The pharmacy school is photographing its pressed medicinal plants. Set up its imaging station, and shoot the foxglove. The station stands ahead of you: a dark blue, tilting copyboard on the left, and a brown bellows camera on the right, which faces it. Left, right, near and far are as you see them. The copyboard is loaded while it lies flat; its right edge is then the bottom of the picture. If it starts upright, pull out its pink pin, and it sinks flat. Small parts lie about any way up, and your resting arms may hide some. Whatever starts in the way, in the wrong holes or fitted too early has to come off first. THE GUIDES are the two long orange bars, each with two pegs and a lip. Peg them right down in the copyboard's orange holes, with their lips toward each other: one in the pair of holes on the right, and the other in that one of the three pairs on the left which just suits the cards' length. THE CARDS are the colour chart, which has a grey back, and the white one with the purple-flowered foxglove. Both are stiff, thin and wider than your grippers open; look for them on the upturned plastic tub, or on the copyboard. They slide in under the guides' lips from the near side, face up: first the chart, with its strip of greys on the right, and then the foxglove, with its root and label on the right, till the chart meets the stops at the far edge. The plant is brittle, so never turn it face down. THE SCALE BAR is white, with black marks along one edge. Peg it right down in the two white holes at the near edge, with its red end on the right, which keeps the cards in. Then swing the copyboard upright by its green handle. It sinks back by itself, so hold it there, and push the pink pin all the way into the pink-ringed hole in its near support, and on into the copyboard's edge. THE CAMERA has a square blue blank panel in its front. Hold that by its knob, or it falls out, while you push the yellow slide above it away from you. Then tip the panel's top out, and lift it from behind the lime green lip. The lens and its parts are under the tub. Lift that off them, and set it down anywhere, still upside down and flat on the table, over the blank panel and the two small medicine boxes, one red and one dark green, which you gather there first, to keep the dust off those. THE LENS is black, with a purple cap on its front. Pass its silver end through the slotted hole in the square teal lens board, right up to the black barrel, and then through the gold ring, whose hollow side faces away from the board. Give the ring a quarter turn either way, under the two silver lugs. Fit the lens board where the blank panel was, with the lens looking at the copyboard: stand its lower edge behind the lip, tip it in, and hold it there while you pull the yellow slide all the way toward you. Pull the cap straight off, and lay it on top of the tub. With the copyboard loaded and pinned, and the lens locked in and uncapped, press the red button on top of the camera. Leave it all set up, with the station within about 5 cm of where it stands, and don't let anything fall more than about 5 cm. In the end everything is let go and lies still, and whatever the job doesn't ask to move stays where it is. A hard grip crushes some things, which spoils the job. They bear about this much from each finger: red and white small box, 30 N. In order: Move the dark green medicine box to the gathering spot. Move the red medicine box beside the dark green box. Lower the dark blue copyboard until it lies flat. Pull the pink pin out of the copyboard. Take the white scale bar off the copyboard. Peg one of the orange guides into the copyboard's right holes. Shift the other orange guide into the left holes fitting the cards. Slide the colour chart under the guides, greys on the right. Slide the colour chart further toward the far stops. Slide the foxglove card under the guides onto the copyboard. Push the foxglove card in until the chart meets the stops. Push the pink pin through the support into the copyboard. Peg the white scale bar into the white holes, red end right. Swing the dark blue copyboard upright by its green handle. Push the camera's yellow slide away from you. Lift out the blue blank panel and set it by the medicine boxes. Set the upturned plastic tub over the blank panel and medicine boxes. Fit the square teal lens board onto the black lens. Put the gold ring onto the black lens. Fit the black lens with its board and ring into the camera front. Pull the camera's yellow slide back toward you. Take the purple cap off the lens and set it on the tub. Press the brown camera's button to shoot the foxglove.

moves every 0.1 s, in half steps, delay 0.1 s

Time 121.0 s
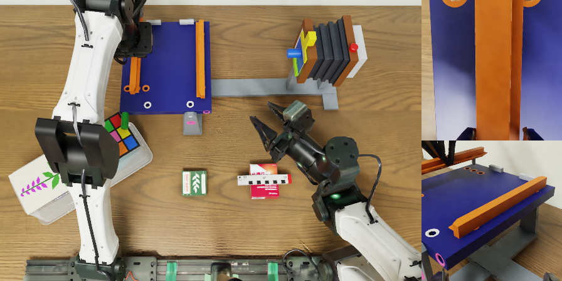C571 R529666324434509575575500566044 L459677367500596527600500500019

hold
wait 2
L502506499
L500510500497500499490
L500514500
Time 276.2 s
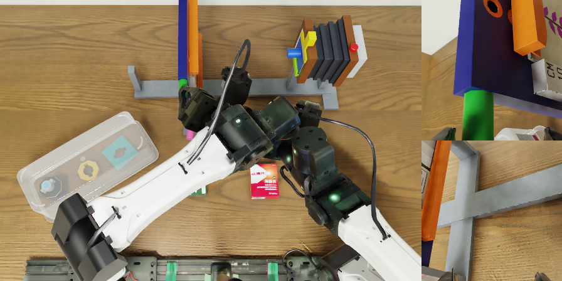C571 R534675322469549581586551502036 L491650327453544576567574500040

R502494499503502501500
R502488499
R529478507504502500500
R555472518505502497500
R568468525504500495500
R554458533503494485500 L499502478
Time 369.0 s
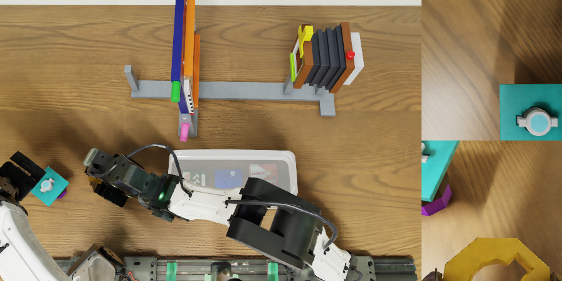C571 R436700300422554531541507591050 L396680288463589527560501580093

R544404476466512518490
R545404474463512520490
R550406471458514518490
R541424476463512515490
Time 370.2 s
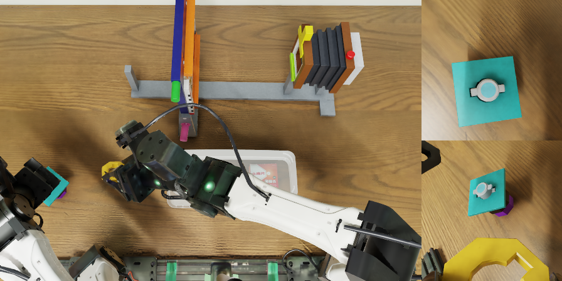C571 R455666293417553518550556566050 L409674288470584546571487570075

R552432479466510516490 L583488510519532490500
R553428481465510519490 L587486510519534490500
R559432482460510519490 L593484509521536489500
R552444483466508516490 L581490507517530489500
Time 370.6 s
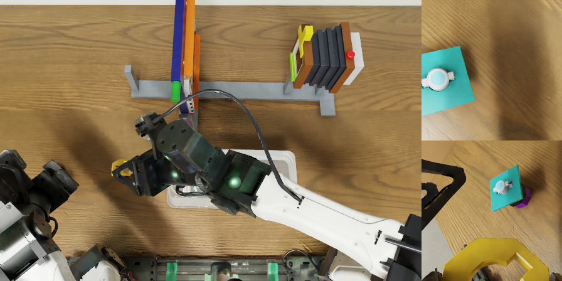C571 R463657292415551515551569551050 L421669290479578560580478556075

R555444484464508517490 L584488505518530488500
R562452485460508514490 L590488504519530485500
R555460489466508513490 L580490501518526486500
R556462490466508516490 L579488499517524484500
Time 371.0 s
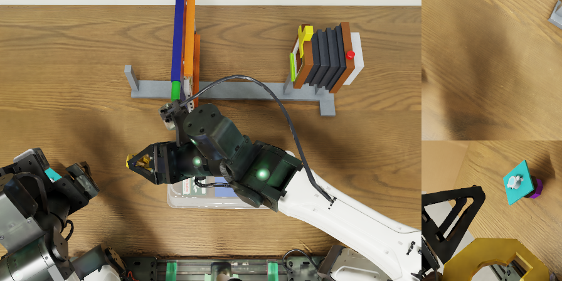C571 R471650294413548512549580535050 L433666292492570571587471539075

R564470493461508516490 L584486500519526485500
R560480493464506513490 L573486502518522486500
R562484497464504513490 L567486498516518487500
R566490501460504514490 L566486501516518487500
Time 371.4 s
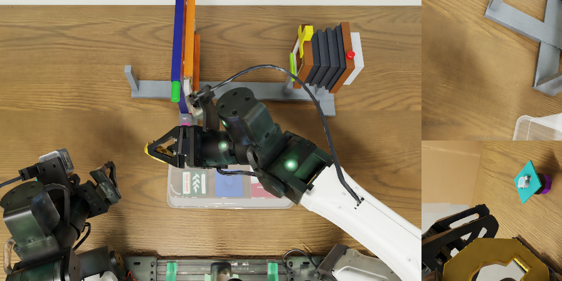C571 R480646297411544511545587518050 L447662292509561578591462519075

R559496500466504513490 L554488499513512491500
R559502500466502513490 L546490498513508491500
R561506504465502514490 L546490501513506491500
R561508508466502513490 L542490502514506492500
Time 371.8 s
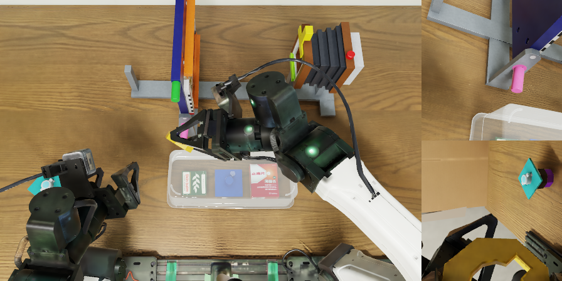C571 R490646302409540509541591500050 L459658293526552581590457499075

R563510507466502516490 L540490503514504492500
R564514509464502517490 L541488505517506493500
R559516509465502514490 L540488506517506493500
R556518511463500515490 L540488506518506495500
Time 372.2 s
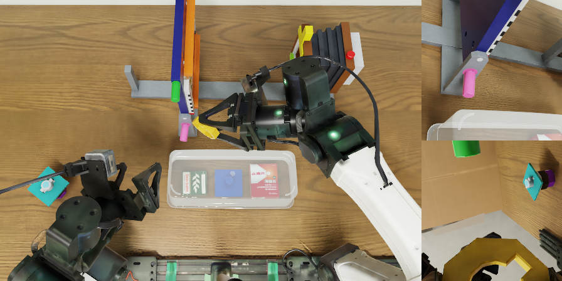C571 R502648309407536510534593483050 L470654293538542582587453484075

R559522516463500515490 L548488506518510495500
R554518516466500513490 L546492505517512498500
R529502503482496512490 L553496506516514500500
R505482493499494512490 L565496506519520501500
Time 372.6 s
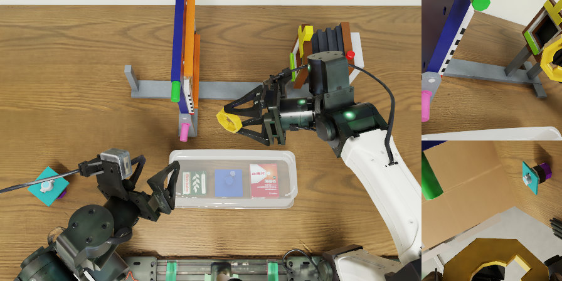C571 R512654314406534507528587460050 L480649294548529583581450470075

R496472488506492511490 L556502504514518506500
R496476488506494506490 L554508503514518509500
R499480489505496504490 L556504502514518506500
R500482491505496504490 L557504501514520506500
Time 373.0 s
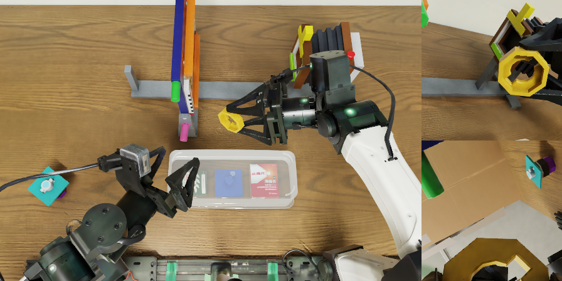C571 R512653314405531505526588460050 L489645296556518581576450458075

R498484492505498504490 L551512498512518510500
R499486494 L542516502507516510500
R500488496 L534520504503512510500
R500492496 L527522508500508509500
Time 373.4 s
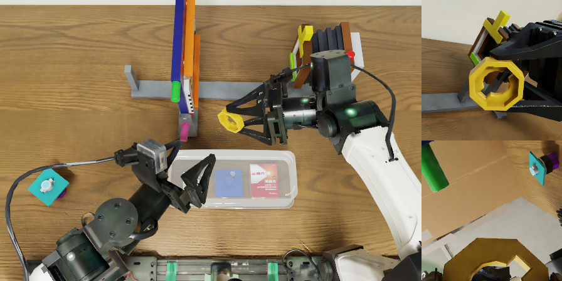C571 R512652313405530505526588461050 L496643297561512578573453450075

R501496497 L522522507499506507500
L518518508501504506500
L515518510501504506500
L515518510499504507500
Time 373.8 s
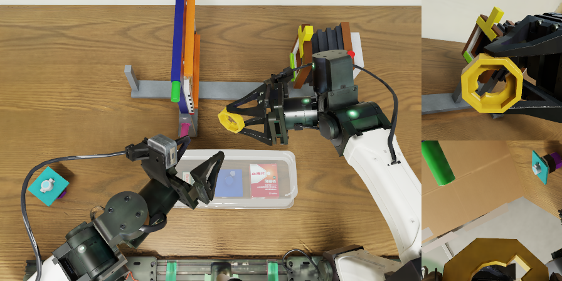C571 R512651313404529505525589462050 L499644299563512577572454448075

L513520507499504507500
L510514502500504504500
L506510499
L504512498
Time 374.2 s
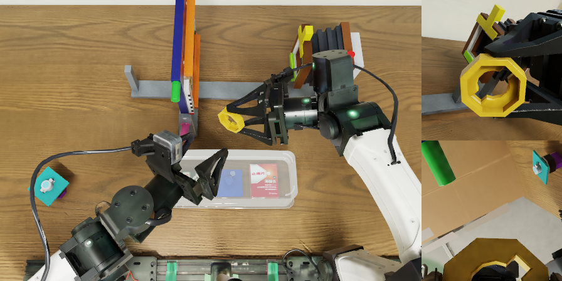C571 R512651313404529505525589462050 L501645301563513577573455448075

L504514498
L503514496498502505500
L501514497498502505500
L502512499
L501512497
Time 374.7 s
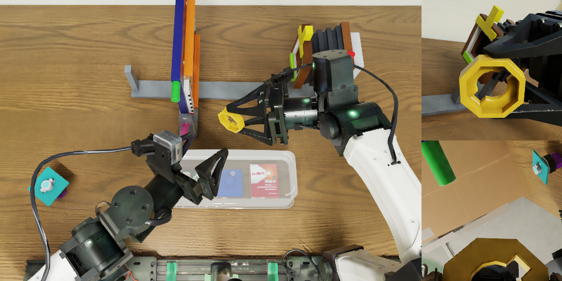C571 R512651313404529505525589462050 L501645300563513577572455448075

L502508499
L500504500
hold
hold
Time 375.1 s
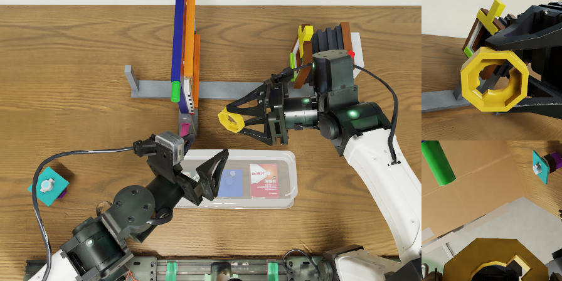C571 R512651313404529505525589462050 L501646300563514576573456448075

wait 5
L500484500503500496500
L500470500504500495500
L511478512503502496500
L523486526502502499500
L531492533500502500500
L532492530500504500500
L529484530
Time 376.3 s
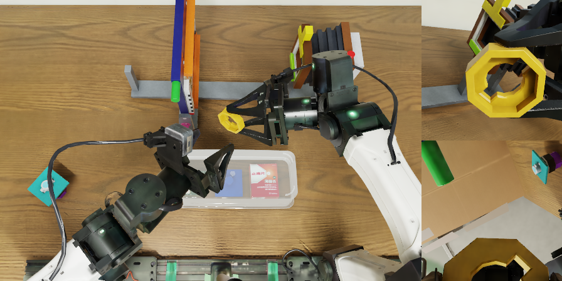C571 R512651313404529505525589462050 L504650305563519576575457449075

L528480526503504494500
L522478520503504496500
L518472517503502494500
L517466516507502492500
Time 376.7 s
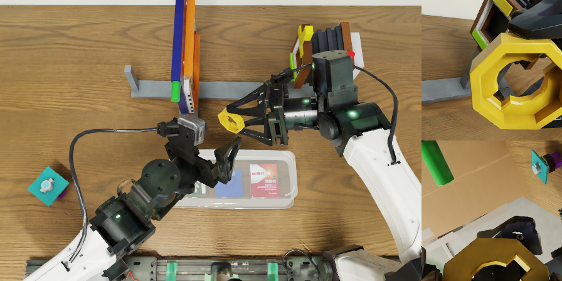C571 R512651313404529505525589462050 L508655309563523574575457450075

L516468514507502492500
L515468515505500493500
L515466515505500493500
L516462517507500492500
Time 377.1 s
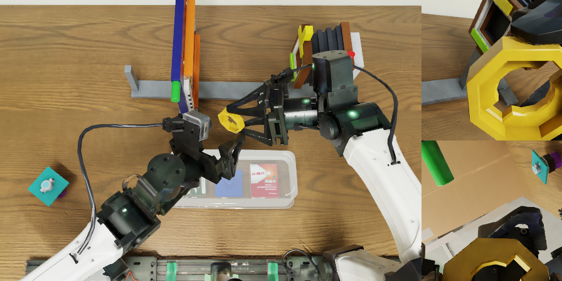C571 R512651313404529505525589462050 L510656311563524574575457450075

L514462513507500492500
L510464510507500492500
L508464507507500492500
R496498497 L506464506507500492500
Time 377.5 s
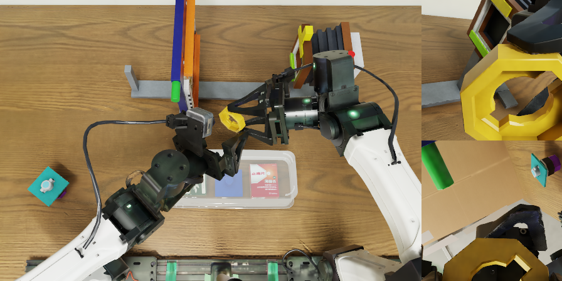C571 R513651313405530506525589461050 L511656312563523574575457449075

R495498496 L506464506508500494500
R496498497 L506464506508500494500
R496498497 L505464504508500494500
R498498496 L502470504506500494500
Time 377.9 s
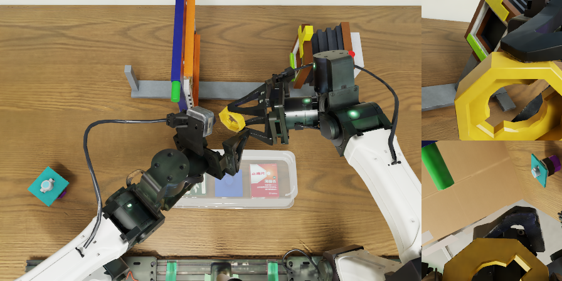C571 R512651313405529506525589462050 L512654313564522574574457449075

L501482502
L500490500
L500494500
hold
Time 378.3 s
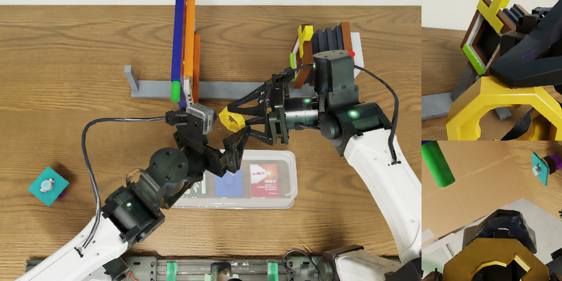C571 R512651313404529505525589462050 L512652313564519574573456448075

hold
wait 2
L500496500499500498488
L500494500499500498488
L500494500499500498494
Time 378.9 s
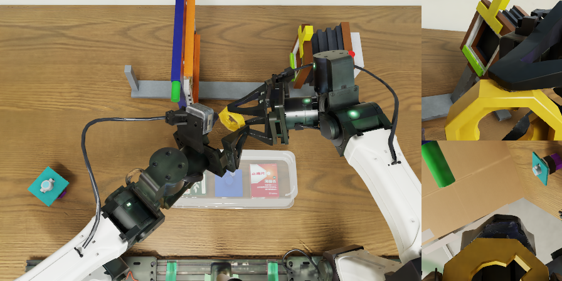C571 R512651313404529505525589462050 L512651313564519574573456448066

L499496498
hold
hold
hold
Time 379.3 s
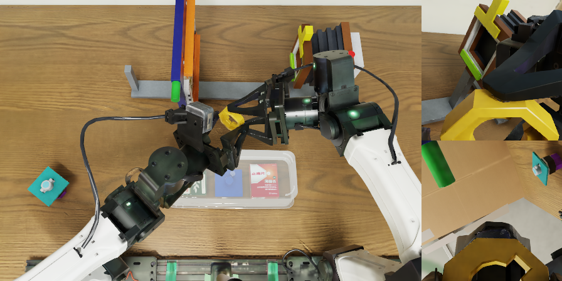C571 R512651313404529505525589462050 L512650313564518574573456448063

hold
hold
hold
hold
hold
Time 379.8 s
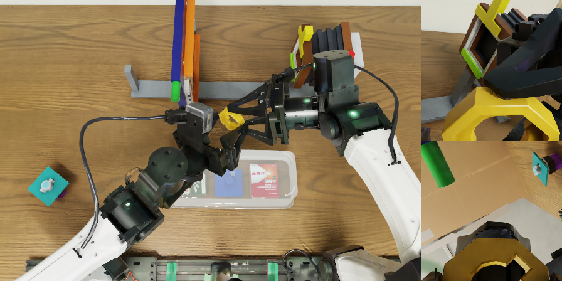C571 R512651313404529505525589462050 L512650313564519574573456448063

L502500499499500498475
L502500499499500498475
L500500500499500498488
L500500500499500498490
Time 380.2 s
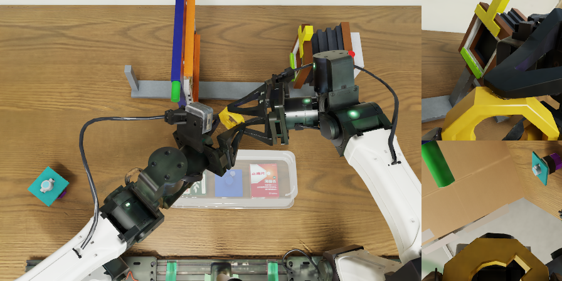C571 R512651313404529505525589462050 L512650313564519574573456448049

L500500500500500500490
L500500500500500500490
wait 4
R500500500500500500525
R500500500500500500525
R500500500500500500516
hold
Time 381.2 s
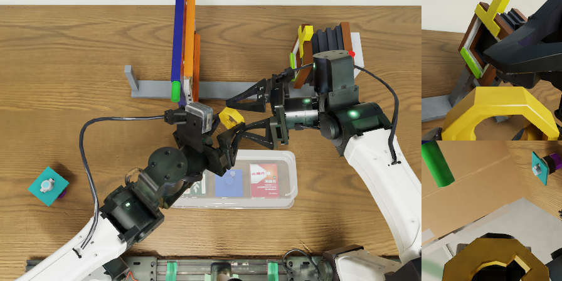C571 R512651313404529505525589461073 L512650313564519574573455448049

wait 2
R518494500
R533490498
R541480505507498501500
R530472514517498502500
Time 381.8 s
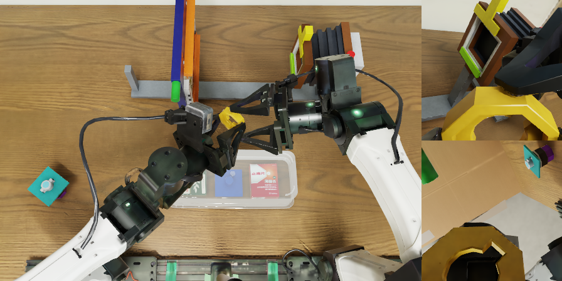C571 R515652310405531503526585455073 L512650313565519574573455448049

R522476516520496503500
R521486514513498502500
R522488516511498503500
R520488516511498503500
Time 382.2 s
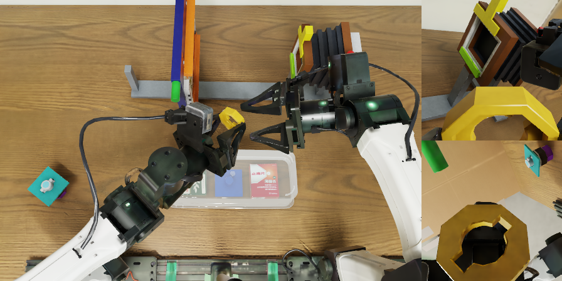C571 R519650310405531504527587458073 L512650313565519574573455448049

R520486516511498503500
R520486516508498502500
R520486516510500502500
R516488517511500503500
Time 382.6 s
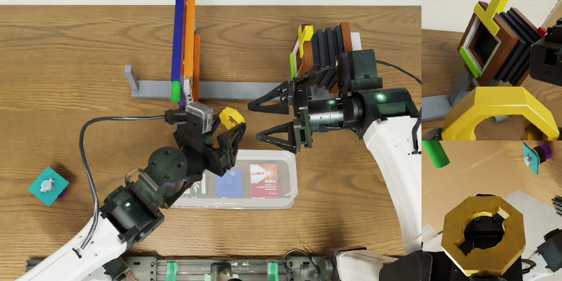C571 R522649310405531503527587458073 L512650313565519574573455448049

R510490515509500504500
R506492515506500503500
R503492514
R504494516
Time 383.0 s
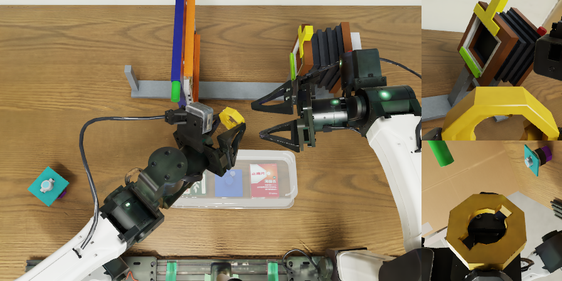C571 R524648310405531504527588461073 L512650313565519574573456448049

R504494516
R504496512
R501498506
hold
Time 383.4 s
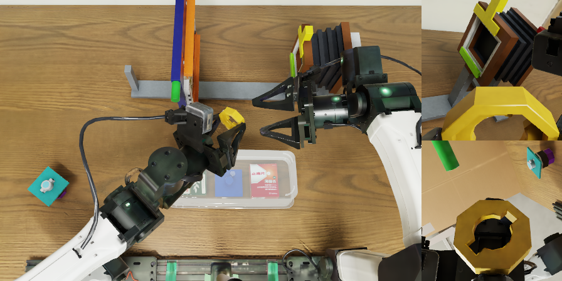C571 R524648312405530505526589462073 L512650313565519574573456448049

hold
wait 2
R490510476506496499500 L489488522498494508490
R478522450513492500500 L476476544497488515490
R469534421514488497500 L469462562497484520490
